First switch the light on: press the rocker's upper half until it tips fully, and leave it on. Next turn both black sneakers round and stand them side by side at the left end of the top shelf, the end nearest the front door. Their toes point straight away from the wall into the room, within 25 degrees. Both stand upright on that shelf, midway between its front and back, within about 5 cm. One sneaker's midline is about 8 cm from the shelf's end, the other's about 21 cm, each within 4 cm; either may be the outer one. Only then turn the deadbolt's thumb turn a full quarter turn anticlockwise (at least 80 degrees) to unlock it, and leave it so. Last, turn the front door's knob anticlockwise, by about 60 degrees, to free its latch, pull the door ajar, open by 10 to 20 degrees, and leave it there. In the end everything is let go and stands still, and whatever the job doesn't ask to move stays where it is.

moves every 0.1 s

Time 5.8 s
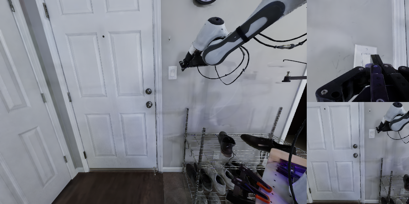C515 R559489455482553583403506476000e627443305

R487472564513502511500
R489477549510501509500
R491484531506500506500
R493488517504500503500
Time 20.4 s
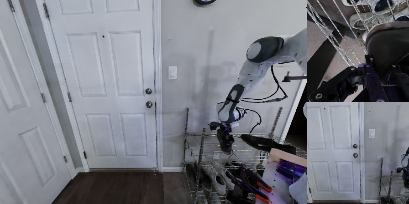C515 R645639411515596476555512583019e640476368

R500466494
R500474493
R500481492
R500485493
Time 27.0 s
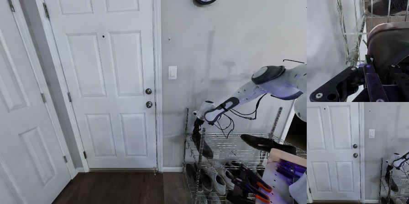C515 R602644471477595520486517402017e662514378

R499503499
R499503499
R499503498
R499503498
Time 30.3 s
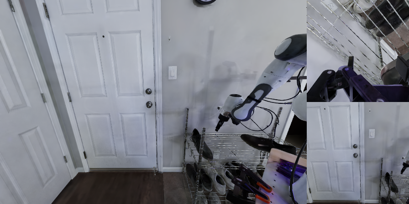C515 R648625447494596528423513438068e668479361

R574480455501547500500
R572480458502548501500
R572481460502548502500
R572483460503548502500
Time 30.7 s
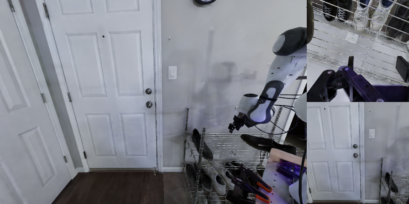C515 R674622432508596527403513481068e662470357

R573486461503547502500
R573488462503547502500
R573489464503546502500
R575489466504546501500
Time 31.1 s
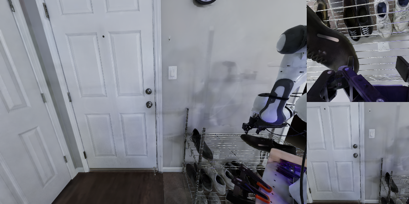C515 R698620420518596521405512528068e663467354

R578490467503546501500
R581491468503546501500
R583492471502545501500
R581492476502542500500
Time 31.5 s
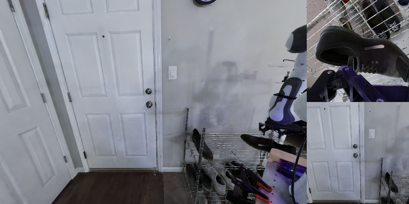C515 R723618407526596512427510568068e668467350

R576493481502539500500
R556496491502530500500
R540500498502523501500
R521504505502514501500
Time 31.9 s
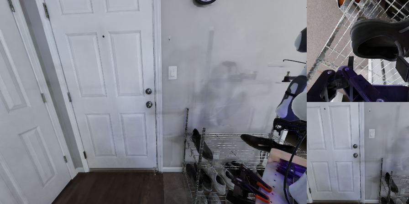C515 R740615400529596505451510586068e673467347

R510506509502508501500e503509508
R505506511501504500500
R504505512
R504503512
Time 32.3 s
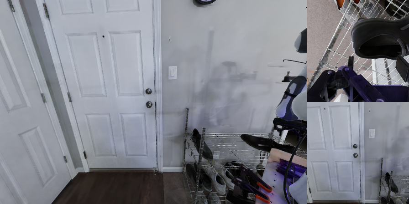C515 R741616400528596505456508589068e673468347

R505503511
R505502508
R505502504
R504501501
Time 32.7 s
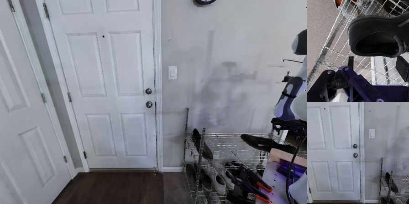C515 R742617403529596505455508589068e673469349

R502500499
hold
hold
hold
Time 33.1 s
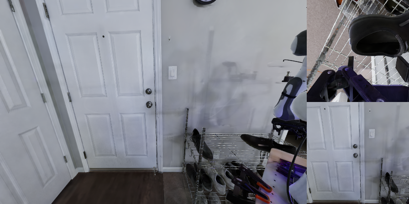C515 R742617403529596505455509589068e673470349

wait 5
R502502496
R504504493
R511513485500499500500
R517522478500498501500
R521535477501497501500
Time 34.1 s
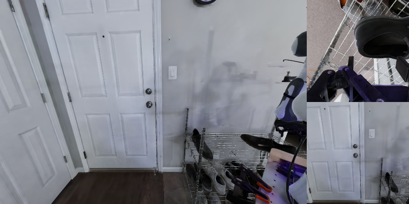C515 R745620398529596503455511589068e675471350

R525545481503497500500
R524549493504497500500
R521550502504498500500
R518546508503498499500
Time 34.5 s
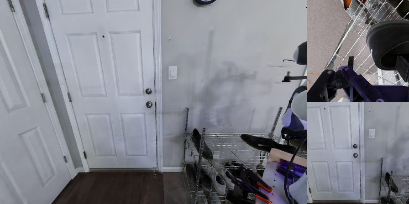C515 R750632392528596502454511588068e682479352

R515541512504498499500
R513535512504498499500
R513531510504499499500
R511525508504500499500
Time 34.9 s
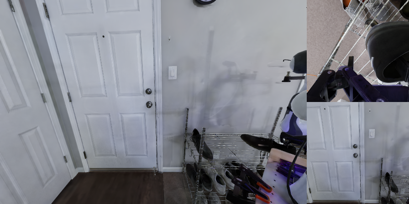C515 R753641394528596502452512587068e686488355

R510519507504500500500
R508513506504500500500
R506509506505501500500
R503506505505500500500
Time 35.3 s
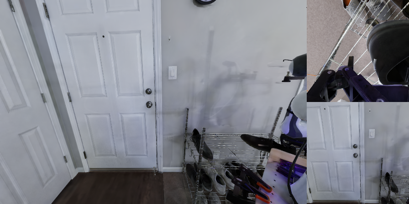C515 R755643394528596502452512587068e687491356

R501506505505500500500
R500505505504500500460
R500504505504500500460
R500502504504500500460
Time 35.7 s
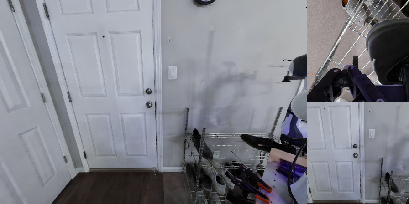C515 R755644395529596504452511587051e687492356

R500500503503501501460
R500498503502501501460
R499496503502500501464
R498493503501500501473
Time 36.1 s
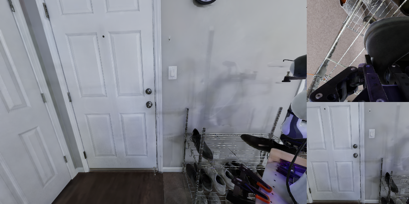C515 R755644395529596505453509588018e688492355

R499491500501500500482
R498483500501500501482
R498475500501500501482
R498467501
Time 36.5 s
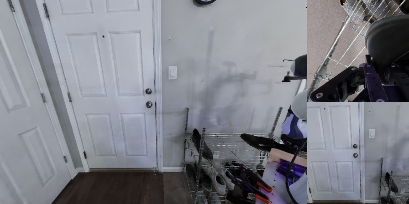C515 R756643395529596506453509588016e688491355

R496460500
R493462498
R491467496
R489475495
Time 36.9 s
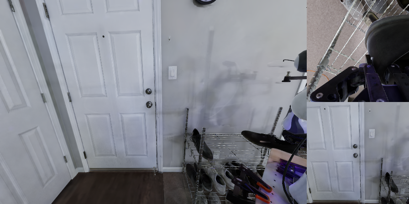C515 R757636396530595507453508588016e687486352

R489482495
R490486495
R491488496
R492488497
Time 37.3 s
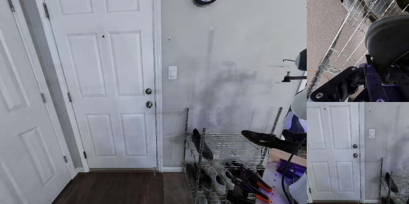C515 R756635396529595506453508588016e687485351

R492487497
R494488497
R495490497
R497495498
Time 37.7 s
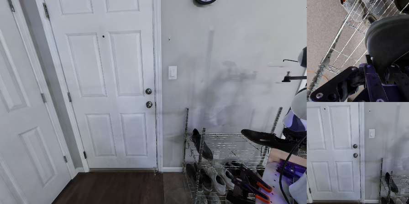C515 R755631395528596506452508588016e686482350

R498499499
R500502500
R501503501
R502503501
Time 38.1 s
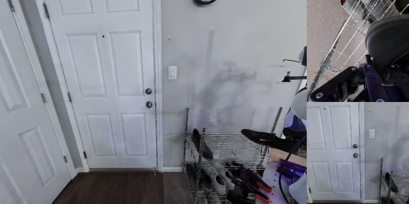C515 R754631395528596506452508588016e686481349

R502503502
R502503502
R502503502
R502503502
R502503502
R502503502
R498496504500498499490
R495489506500496499490
R475478514500486499490
R456468520500476499490
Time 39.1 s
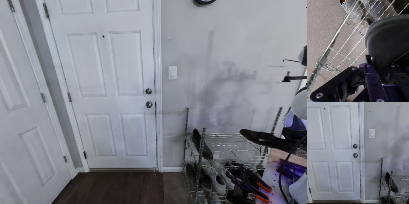C515 R752630397527596507446509584016e685480349

R432463524500465499490
R415462524500459499490
R406466526501455500490
R403470527501453500490
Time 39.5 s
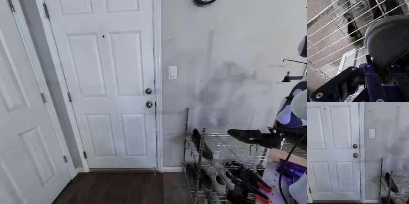C515 R730623408522596517417509555016e679472347

R407475532501451500490
R412479536501450499490
R416484541501450499490
R421487543501450499490
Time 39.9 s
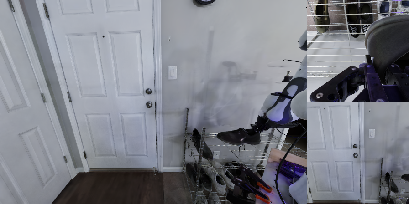C515 R701618422510596527401509506016e676468346

R424492544500450499490
R427496547500450499490
R429502552501450500490
R429508557501450500490
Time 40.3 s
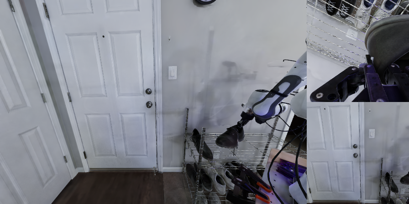C515 R678615435498596528411511455016e679471345

R428514560501450501490e527546522
R427518562501450502490
R426526562501451503490
R425532562500452504490
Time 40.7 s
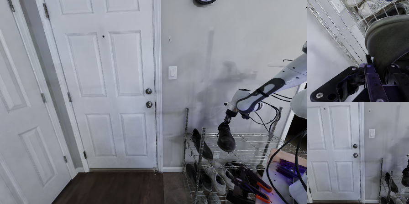C515 R657617452486596524446512417016e685483351

R427547557500455504490
R428559554499457504490
R444569540499469504490
R460574528499479503490e480575540
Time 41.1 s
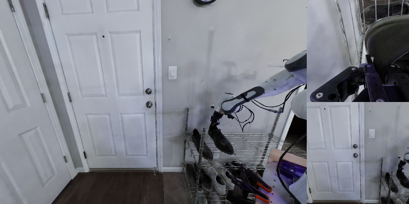C515 R639629466476596516482512402016e684502363

R477562515499489503490e484555527
R489548506498494501490
R494531503499497501490
R494519502
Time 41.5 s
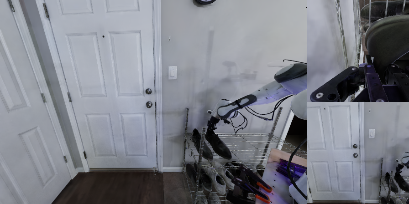C515 R637642468474595515488512401016e682514368

R493512500
R491510498
R490510497
R489510497
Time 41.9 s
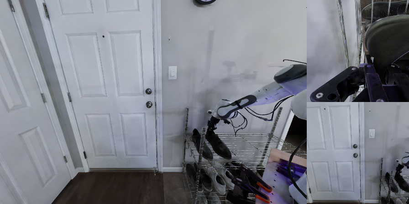C515 R637642469474595515488512401016e682515368

R490510497
R491508497
R494506499
R496503500
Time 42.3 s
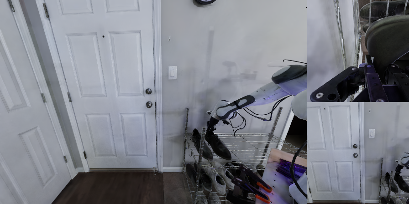C515 R636644468474596514489511401016e681515369

R496503500
R496503500
R496503500
R496503499
R496503499
R496503499
R496503499
R496503499
R496503499
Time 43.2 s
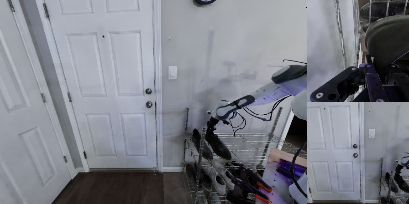C515 R636644468474596513489511401016e681515369

R496503499500500500530
R496503499500500500530
R496503499500500500529
R498502500500500500521
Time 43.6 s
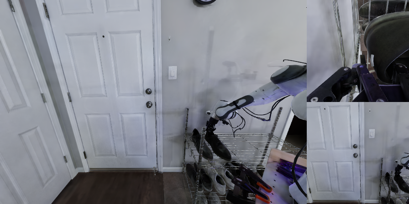C515 R634644468474596513490510401038e680515370

R502501500500500500512
R504501500
R504500500
R502500500
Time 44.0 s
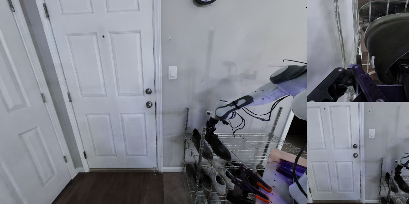C515 R635645468474596513490511401046e680516370

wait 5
R501493498
R503487497
R507468494
R511450491
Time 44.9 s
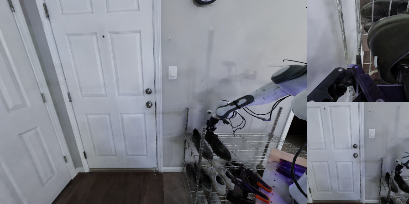C515 R636642470473595515489512401046e681514369

R504430482499504497489
R496418472497508493489
R467418463496518487491
R443423456494526482500
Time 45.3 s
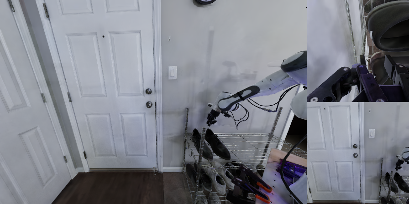C515 R632622468476595518479512403035e679498365

R426432453495532477500e400391493
R422436455496536473500e385402490
R427436460499537471500
R432433464501538472500
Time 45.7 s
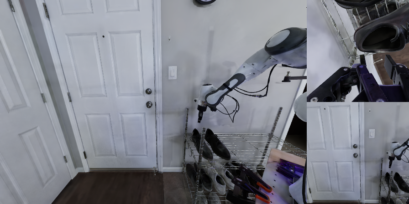C515 R602606457500599515453513413035e653476365

R436432471505537475500
R436435476509536479500
R433439486514532484500
R429442493518528487500
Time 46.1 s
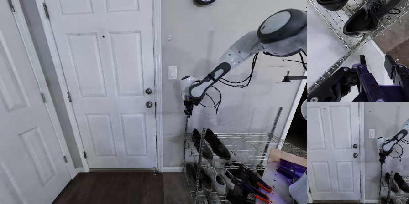C515 R576588449522596518432528432035e630466360

R426444502523523491500
R424445509528519493500
R423445518535514496500
R422446523540510499500e449503483
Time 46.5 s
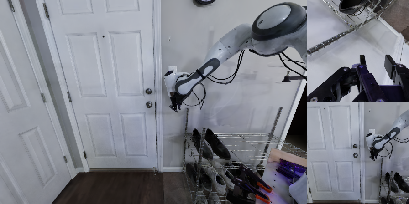C515 R549574449528588538424545453035e615466356

R420447530545505502500e451505483
R419447534549500504500
R418449538553495507500
R418453541554490509500
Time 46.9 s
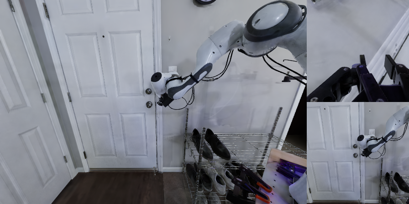C515 R524559457523562575423559475035e601468351

R420458543554487511500
R421461544554484511500
R425462541551484511500
R426463537549484511500
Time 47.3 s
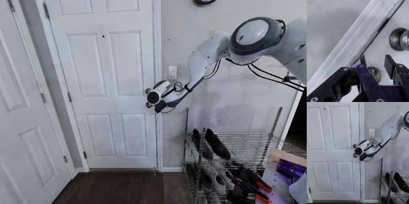C515 R505550467506523597421561490035e591476352

R439468528539488510500
R451473521530490509500
R467479512519494507500
R478481507513496506500
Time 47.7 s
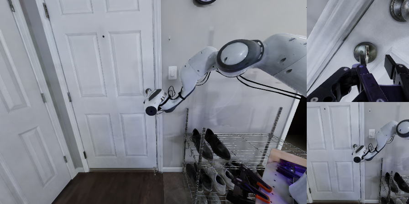C515 R491545474495493600419558500035e582489354

R486483503509498505500
R489484501508498504500
R491485499507498504500
R492487498507498504500
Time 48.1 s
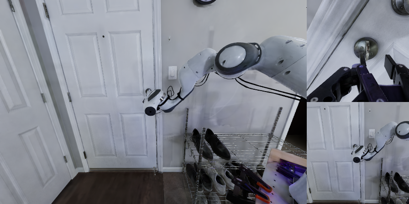C515 R489543475494489599418557501035e581491354

R493491498505498503500
R496495498503499502500
R498498500
hold
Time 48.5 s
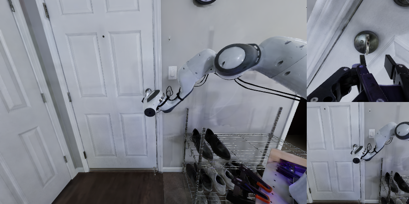C515 R488541475493486599416555502035e580492354

hold
hold
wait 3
R500498514
R499495526
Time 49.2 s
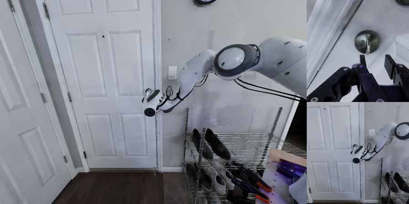C515 R488540476494485599416554503035e580492354

R498495534
R498499529
R497500528498499499500
R496501525
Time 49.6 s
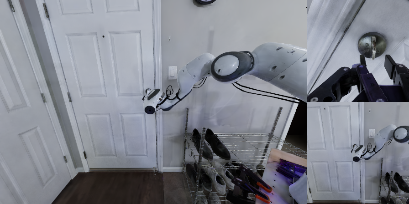C515 R488539484495484599415552504035e580497357

R495500523
R495500521498499498500
R496501519498499498500
R496501517498499498500
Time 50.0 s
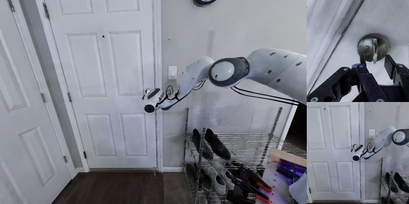C515 R488538488495483598414551504035e579501358

R496501516498499497500
R497501515498499497500
R497501515498499497500
R498502512497499498500
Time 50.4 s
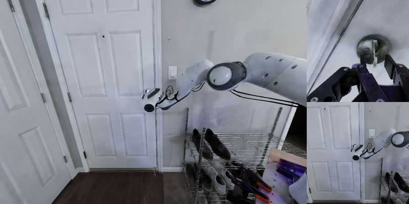C515 R487537491495483598414551504035e579506359

R498502510497499498500
R499502507497499497500
R499502506497499497500
R499503505497499497500
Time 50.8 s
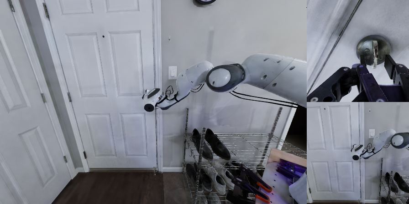C515 R487537492495483598414552504035e579507360

R499503505497499497500
R500502504497499498500
R501502503
hold
